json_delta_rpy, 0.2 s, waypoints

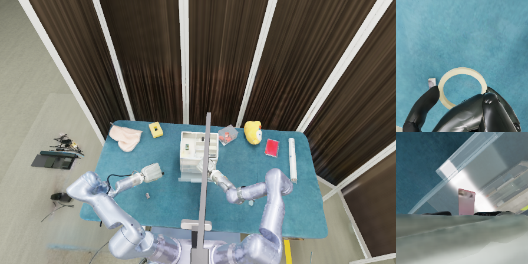R 433 -23 171, 15 -9 -98, 59 80 1, 30, tips -5 97 110, -20 125 137, -23 80 86, -37 79 75, -49 78 59. L 393 274 127, 4 2 -100, 49 -87 0, 54, tips 27 87 120, 45 133 136, 40 80 83, 47 80 63, 64 78 56. Camera -137 0 1352, 57 4 -82, 9 -100 2

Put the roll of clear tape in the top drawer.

{"right": {"position": {"x": -8.7, "y": -15.0, "z": 31.7}, "rotation": {"roll": -0.1, "pitch": -0.3, "yaw": 0.7}, "grip": 0.37, "thumb": {"thumb_x": 0.0, "thumb_y": 0.0, "thumb_z": -0.1}, "index": {"index_x": 0.0, "index_y": -0.3, "index_z": -0.1}, "little": {"little_x": 0.0, "little_y": 0.0, "little_z": 0.1}}, "left": {"position": {"x": -5.6, "y": -2.8, "z": 63.4}, "rotation": {"roll": 1.3, "pitch": -3.1, "yaw": -5.0}, "grip": 0.39}}
